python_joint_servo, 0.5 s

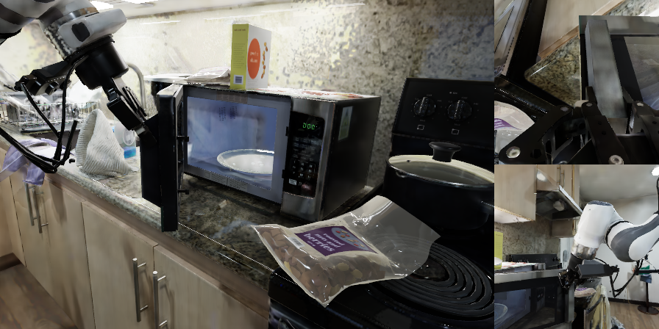R joints 26 -7 -12 -133 -40 143 76, 574 89 210, 44 -26 -86, 52 86 0, 25. Camera 333 -433 336, 65 70 -29, 74 -67 5
arm.servo_j([0.460, -0.118, -0.213, -2.315, -0.702, 2.503, 1.319])
arm.gripper.move(0.025)

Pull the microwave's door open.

arm.servo_j([0.537, -0.149, -0.059, -2.305, -0.718, 2.224, 1.728])
arm.gripper.move(0.000)
